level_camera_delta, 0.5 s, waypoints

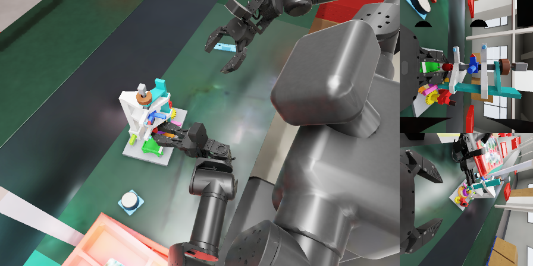R 40 696 702, -63 71 -32, -45 0 89, 108. L -145 786 488, -88 22 41, 42 -1 91, 25. Camera 886, 0 85 52, 100 0 0

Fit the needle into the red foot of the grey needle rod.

R500500500500500500501 L499491500500500500475
